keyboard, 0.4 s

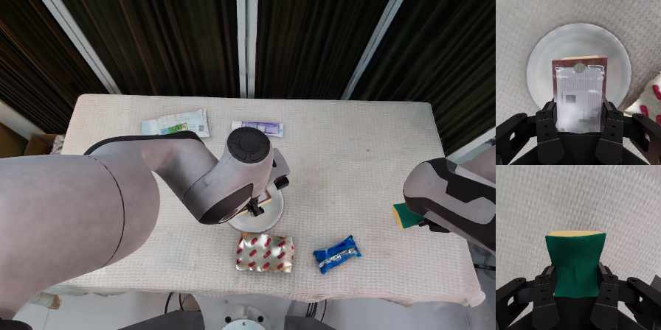R 406 729 167, -5 100 -3, 26 -1 -97, 44. L -12 759 210, -3 100 1, 43 2 -90, 48. Camera 846, -1 93 37, 100 1 0

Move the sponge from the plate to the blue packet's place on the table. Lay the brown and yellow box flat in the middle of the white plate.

R> d28 s6 q1 x40 L> d2 f19 w1 x40
